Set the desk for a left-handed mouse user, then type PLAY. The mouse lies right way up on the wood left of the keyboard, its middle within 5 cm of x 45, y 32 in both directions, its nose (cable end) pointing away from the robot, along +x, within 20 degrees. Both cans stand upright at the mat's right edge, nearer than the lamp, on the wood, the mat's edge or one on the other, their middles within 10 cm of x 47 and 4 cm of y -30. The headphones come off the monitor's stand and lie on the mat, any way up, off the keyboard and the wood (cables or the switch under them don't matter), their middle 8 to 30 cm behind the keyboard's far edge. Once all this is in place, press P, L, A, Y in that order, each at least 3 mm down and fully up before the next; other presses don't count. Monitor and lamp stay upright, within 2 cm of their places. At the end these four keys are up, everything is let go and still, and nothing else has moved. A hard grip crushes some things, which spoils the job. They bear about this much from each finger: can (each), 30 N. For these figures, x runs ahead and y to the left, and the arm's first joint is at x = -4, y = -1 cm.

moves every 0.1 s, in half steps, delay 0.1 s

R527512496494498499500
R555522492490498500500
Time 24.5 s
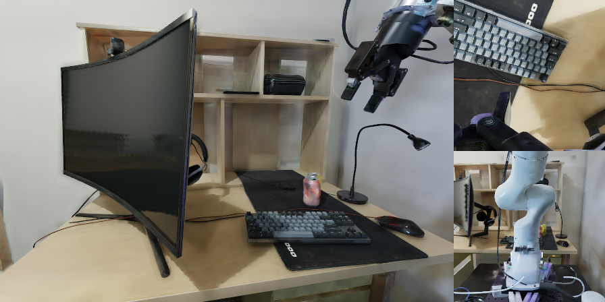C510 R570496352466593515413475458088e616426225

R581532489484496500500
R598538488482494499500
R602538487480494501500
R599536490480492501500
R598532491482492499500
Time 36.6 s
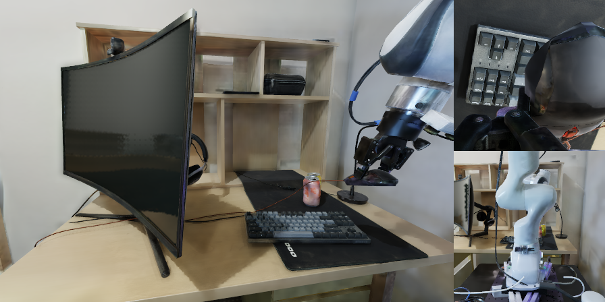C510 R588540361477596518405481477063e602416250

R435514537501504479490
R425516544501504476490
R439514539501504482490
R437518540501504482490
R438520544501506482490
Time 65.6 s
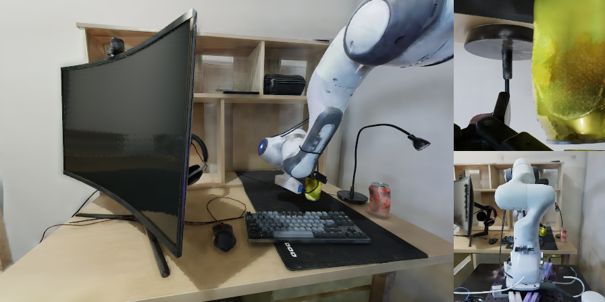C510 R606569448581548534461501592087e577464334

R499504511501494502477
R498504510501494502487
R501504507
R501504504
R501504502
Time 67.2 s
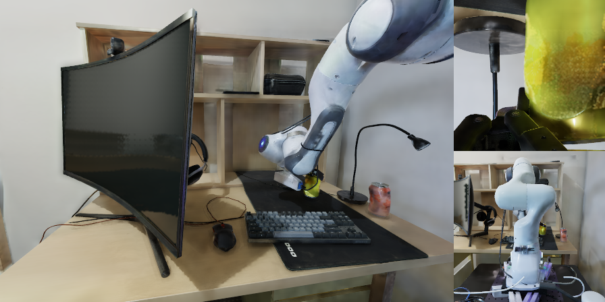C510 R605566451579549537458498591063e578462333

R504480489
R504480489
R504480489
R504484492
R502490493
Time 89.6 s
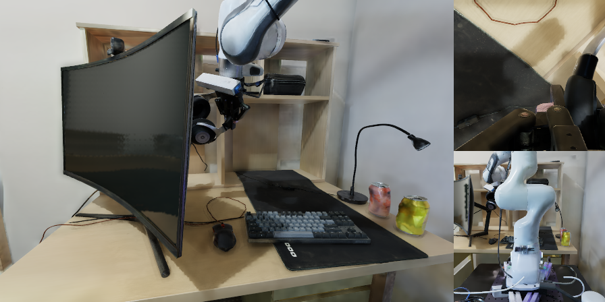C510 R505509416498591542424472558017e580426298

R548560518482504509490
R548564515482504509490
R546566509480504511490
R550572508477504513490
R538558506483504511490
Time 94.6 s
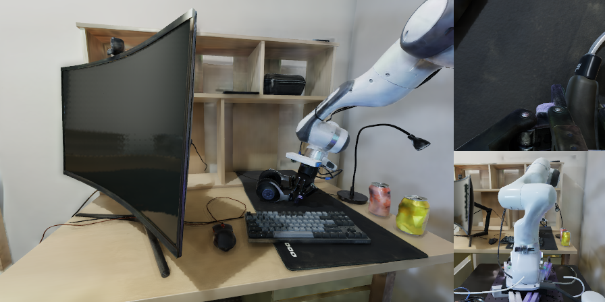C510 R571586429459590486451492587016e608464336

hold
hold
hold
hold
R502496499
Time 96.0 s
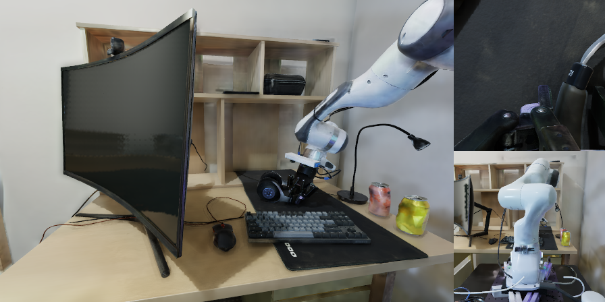C510 R571587430459590486451491587040e608464337

R502502490
R502502490
R502502490
R501502492
R501502494
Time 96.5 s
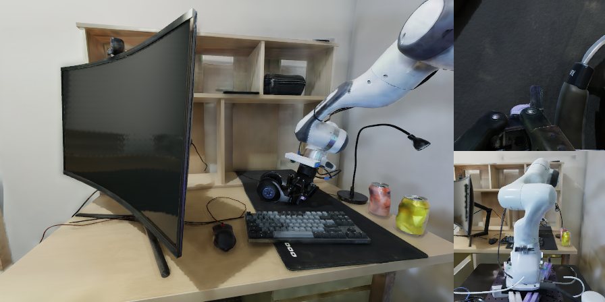C510 R571587429459590486451492587047e608464337

R502500496
R500500497
hold
R519458498500502500500
R537416498500504497500
R531412468499514496500
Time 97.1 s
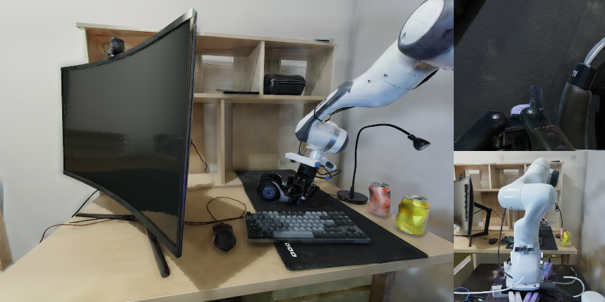C510 R572585429459590485451492587047e608463336

R518424437499524496500
R500450405498530494500
R494474415501524494500
R489488409499524493460
R487494408501528492460
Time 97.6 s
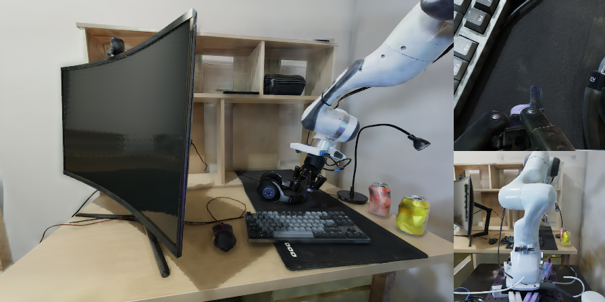C510 R574575421460591488463495593045e608450328

R484494400501532492460
R486492419502526493467
R484488416502526493477
R482486414502528493487
R482486414502528493500
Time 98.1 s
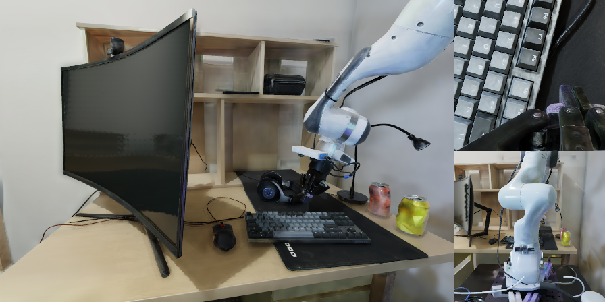C510 R571576406461592493480499598002e605439320

R484486423502524493500
R487494433502520493500
R490500449503518495500
R490506459503514495500
R492508468503512495500e482486481
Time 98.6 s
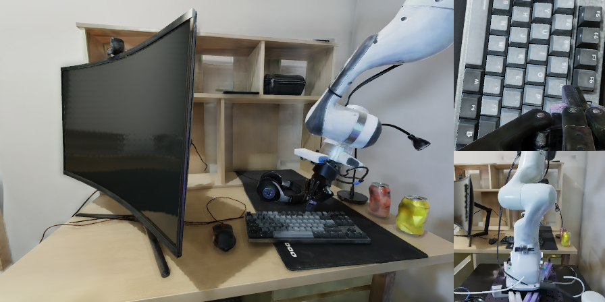C510 R569576393463593497493501600000e602432313

R491506476505510496500
R492504483505508496500
R494502487505506496500
R497500487505506496500
R498500488505506496500
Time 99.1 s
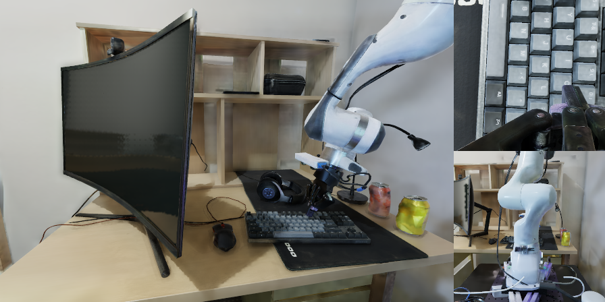C510 R568579388464593498499502600000e601431311

R498498491505506496500
R497496497503504497500
R496494501
R497492505
R497492505
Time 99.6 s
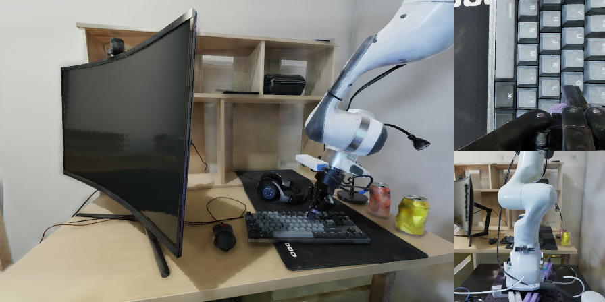C510 R568580386465594498502503600000e600431311

R497492505
R498494504
R498496501
hold
hold
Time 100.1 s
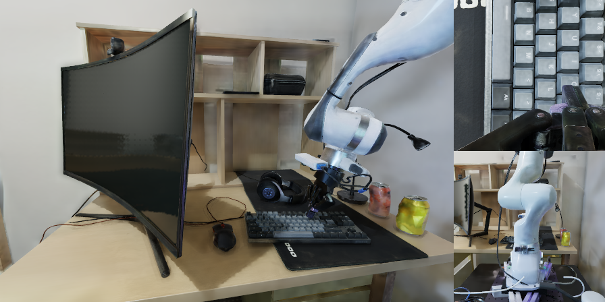C510 R567579387466594500502501600000e600430310

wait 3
R498514501
R497528500
R496532501
R494536502
R494536505
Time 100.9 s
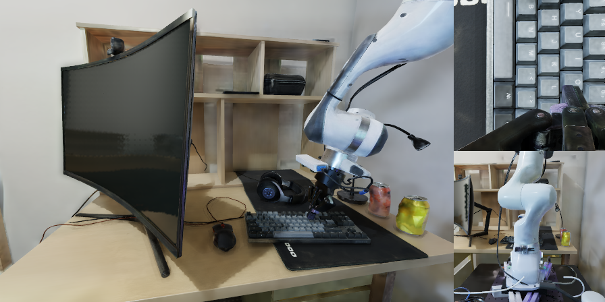C510 R568580386466594500503501600000e600431310

R494532505
R493530508
R493526508
R495524509
R495524509
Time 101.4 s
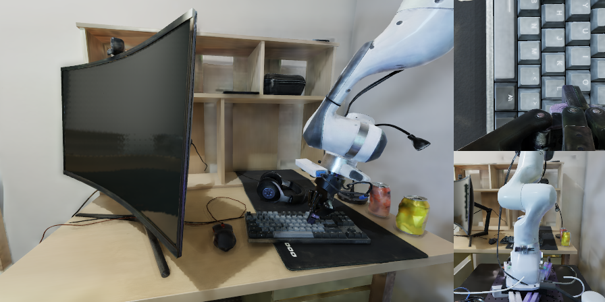C510 R568583385467594500504501600000e600432312

R495490509
R495454509
R488458502
R482466491
R481484482
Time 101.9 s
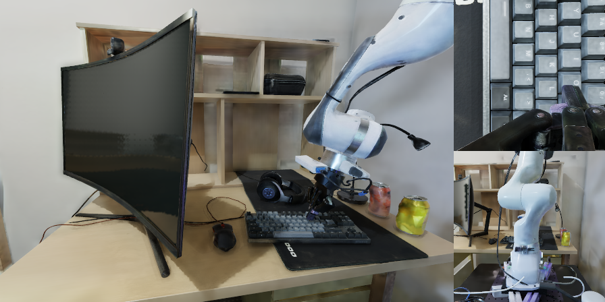C510 R568580387466594502503499600000e600431311

R480498475
R482504474
R484506477
R485504481
R489502486
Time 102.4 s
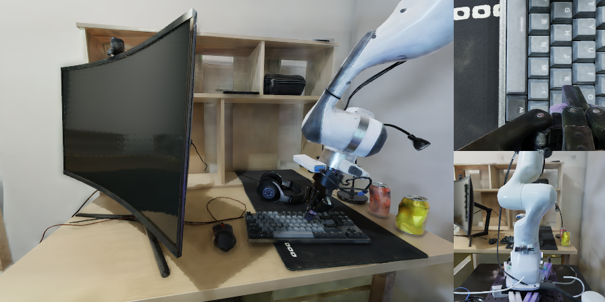C510 R565579383466594500502501600000e599430309

R492500493
R495498497
hold
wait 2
R497510500
R498522501
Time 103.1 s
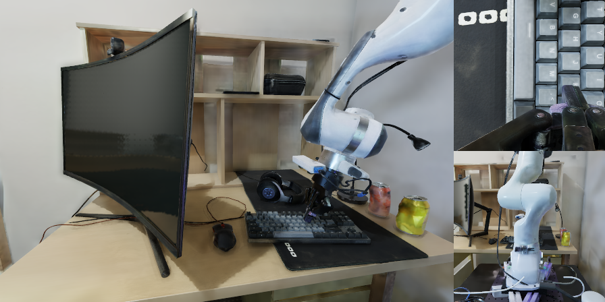C510 R564580382466594500502501600000e598430309

R498528501
R498534501
R498534504
R498534504
R498532507
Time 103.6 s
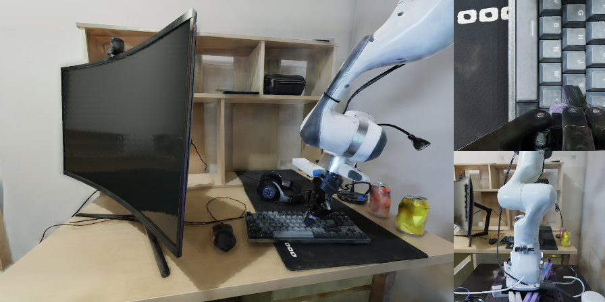C510 R564582381466594500503501600000e598430310

R496528508
R498526510
R498526510
R498490510
R498454510
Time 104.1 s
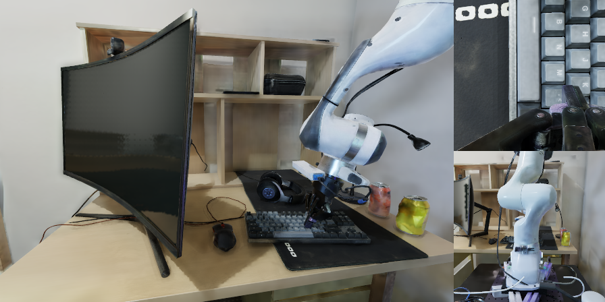C510 R564584381467594501504501600000e598431311

R466452509
R437458507
R424474502
R411490497
R408500500
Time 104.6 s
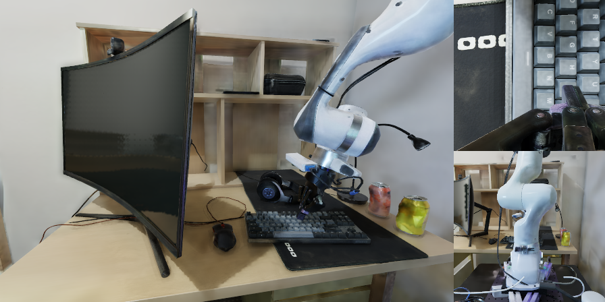C510 R556578382466594502502499600000e596429308

R421504507
R418508512
R420512515
R423516519
R445518518
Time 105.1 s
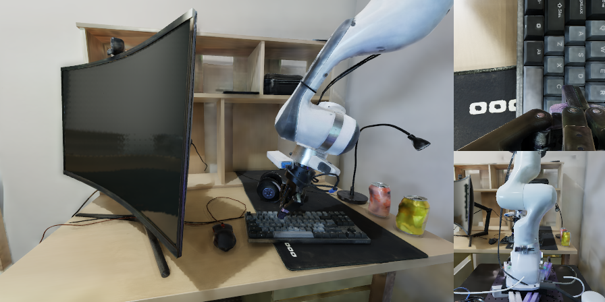C510 R540576380465594501502500600000e590429307

R454522519
R462524520
R464524519
R465524518
R470524517
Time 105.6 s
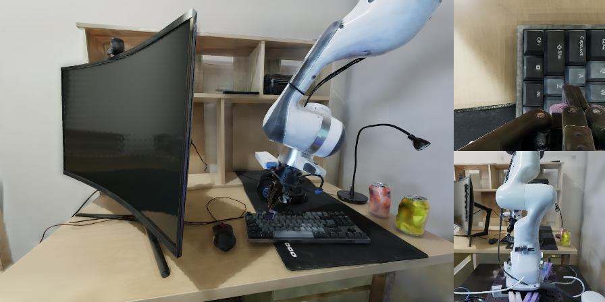C510 R532576380465594501502500600000e587431309

R474522518
R477522519
R478522518
R478522518
R484520518
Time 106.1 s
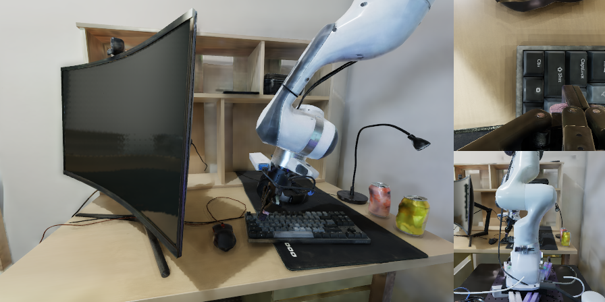C510 R527577380465594501502500600000e586432310

R491520518
R497518518
R501518517
R501518517
R500518516
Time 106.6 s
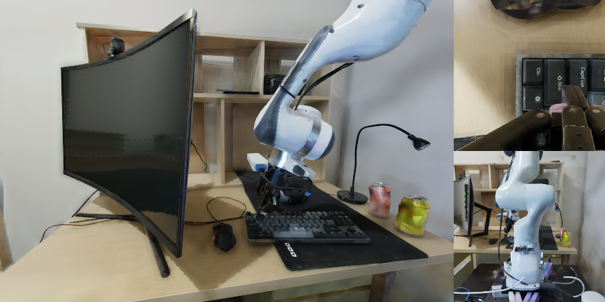C510 R525578381465594501502500600000e585433311

R498516514
R496512508
R497506505
hold
hold
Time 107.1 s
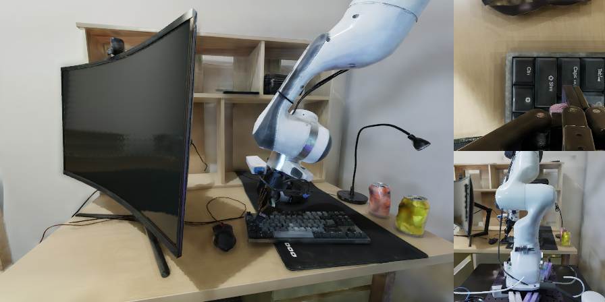C510 R525580383466594500502501600000e584435314

R500494497
R502496496
R502496496
R502496496
R502496496
R502496496
R502496496
R503508495
R505518493
R505524493
R505530496
R504530499
R504530502
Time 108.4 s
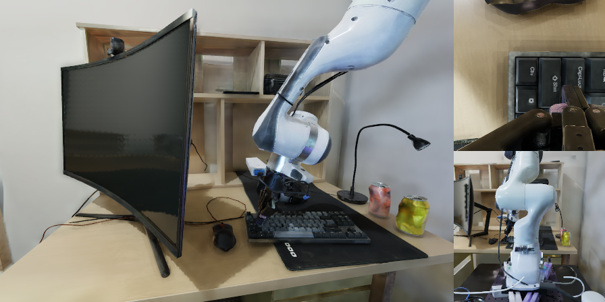C510 R525582382466594499502501600000e584436314

R503528503
R501526504
R499524506
R499524506
R499488506
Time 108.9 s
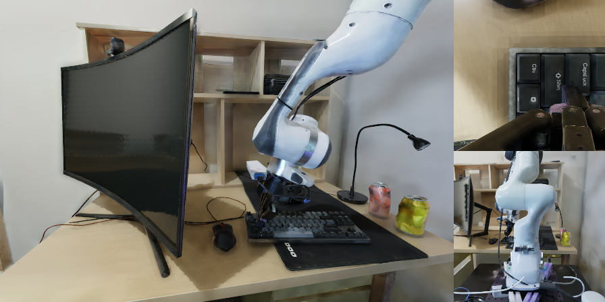C510 R526584381466594499503502600000e584436315

R499454506
R529452510
R558456512
R561472505
R574486502
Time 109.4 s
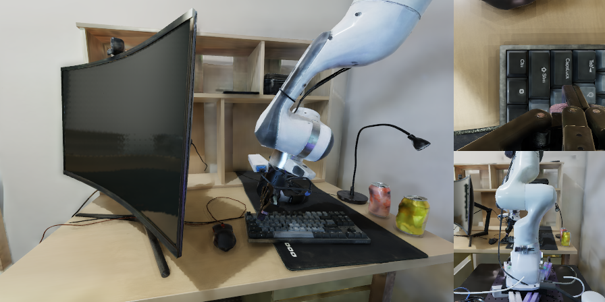C510 R529579384466594501504500600000e585434313

R571494499
R566498499
R546498497501494502500
R537498496500494503500
R532500495500494503500
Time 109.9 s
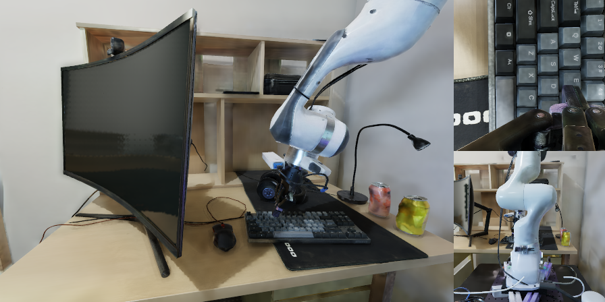C510 R540578386467594501504500600000e590432312

R531500493500494503500
R529500495
R527500496
R525500496
R523500494
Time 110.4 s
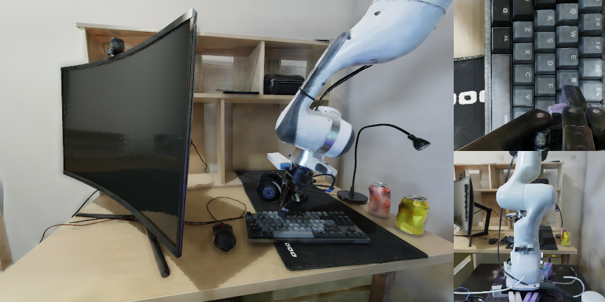C510 R545578387467594501504500600000e592432312

R523502494
R521500494
R513500494
R508498494
R504498492
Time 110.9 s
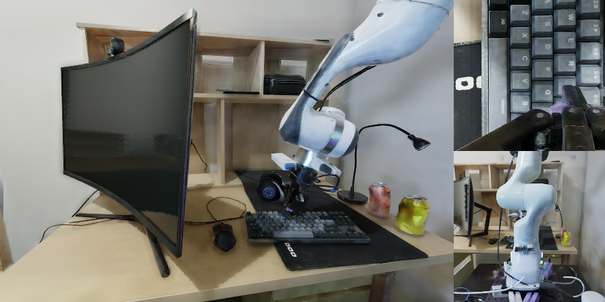C510 R548579387467594501504500600000e593432312

R504498492
R504498492
R502498493
R502498496
R499498496
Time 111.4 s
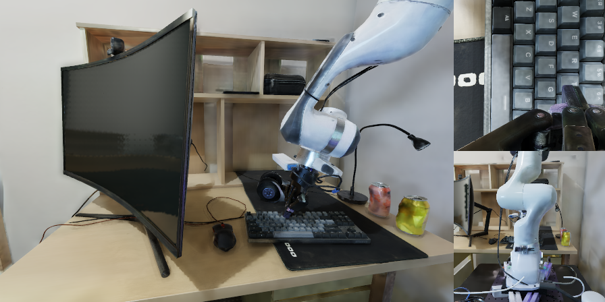C510 R549579387466594500502500600000e593432312

R497498497
R496498498
hold
hold
hold
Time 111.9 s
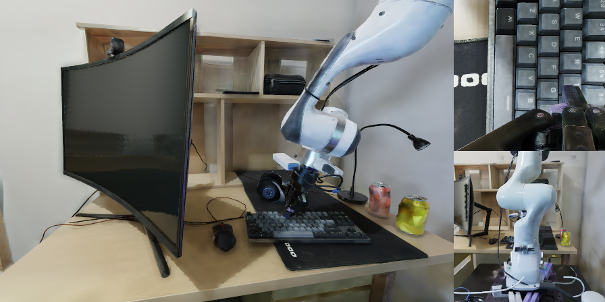C510 R548579386465594500501500600000e593432312

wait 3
R500514503
R500528503
R498534504
R499538506
R498538510
R498534514
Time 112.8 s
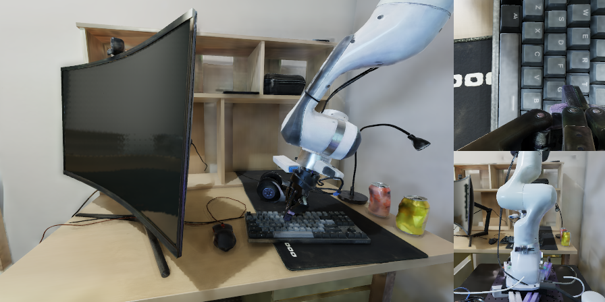C510 R549581385466594499501502600000e593433313

R497532515
R497528518
R497526518
R495526519
R497490518
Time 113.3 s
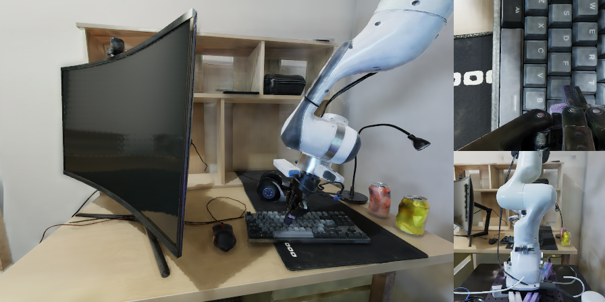C510 R549583385466594499501502600000e594434314

R497454518
R498416504503500500540
R500382487503500500540
R505362471502502499540
R508354455500504497540
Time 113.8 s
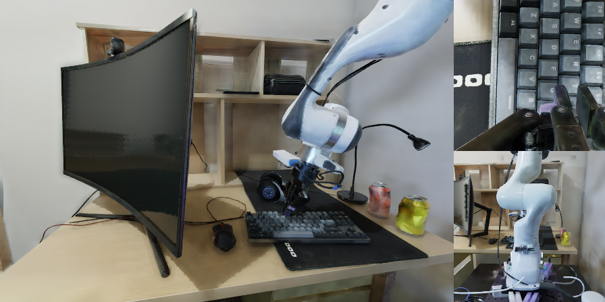C510 R548573386465594500500500600017e593430308

R509394460500504497540
R509438470500504497540
R508478481497504497540
R506502488496506498539
R503508497496506498530
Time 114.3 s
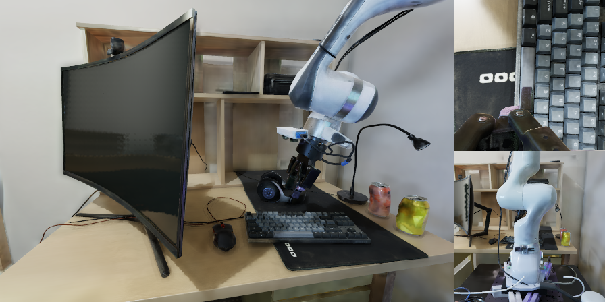C510 R549557381465594501500499600064e593421292

R501508502497504500521
R499504506499504498511
R499504506
R499504506
R499504506
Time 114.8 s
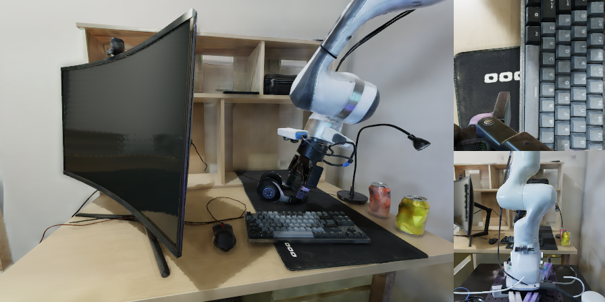C510 R549557380465594501502500600089e593421292

R498502507
R498502507
R498500507
R497500505
R498500504
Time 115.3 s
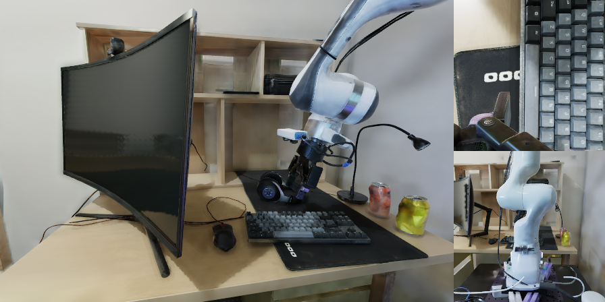C510 R549558380466594500502501600089e593421292

hold
hold
hold
hold
hold
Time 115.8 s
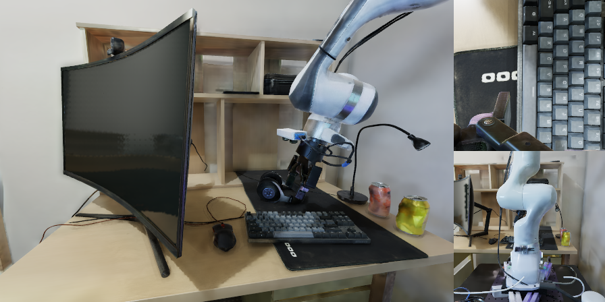C510 R549558381466594501502500600089e593421293

hold
hold
hold
hold
hold
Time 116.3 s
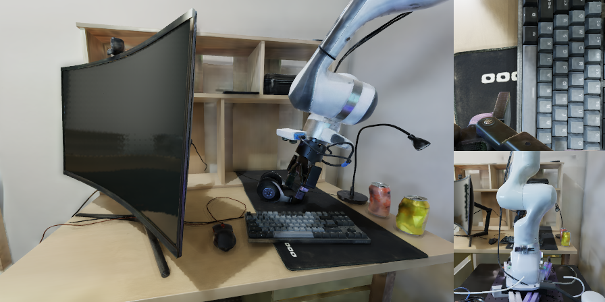C510 R549558381466594501502500600089e593421293

hold
hold
hold
hold
hold
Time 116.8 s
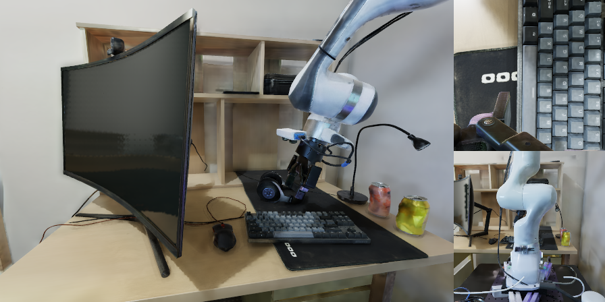C510 R549558381466594501502500600089e593421293

done
